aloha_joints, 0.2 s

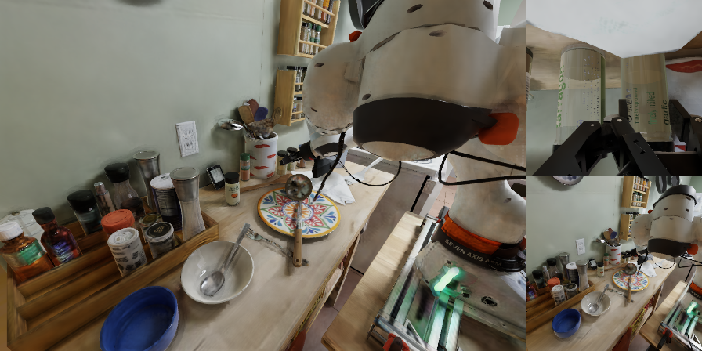R joints 76 64 -75 -143 152 126 -103, 589 -74 68, 82 3 -58, -2 100 2, 43. Camera 88 565 407, 63 -63 -46, -69 -72 4
[1.324, 1.117, -1.310, -2.489, 2.661, 2.200, -1.798, 0.48]

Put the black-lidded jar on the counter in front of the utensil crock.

[1.319, 1.128, -1.304, -2.486, 2.659, 2.195, -1.798, 0.04]
